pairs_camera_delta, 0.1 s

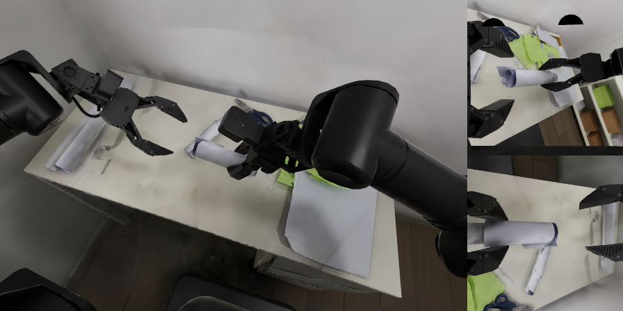R 7 15 612, -42 17 89, 36 -87 34, 46. L -138 -47 582, 76 39 51, -36 92 -17, 80. Camera 701, 0 -50 -87

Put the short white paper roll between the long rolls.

R: position x=+0 y=+0 z=+0 rotation rx=-0.1 ry=+0.1 rz=+0.1 grip=-5 | L: position x=+8 y=+4 z=+6 rotation rx=-0.1 ry=+0.0 rz=-0.2 grip=+1
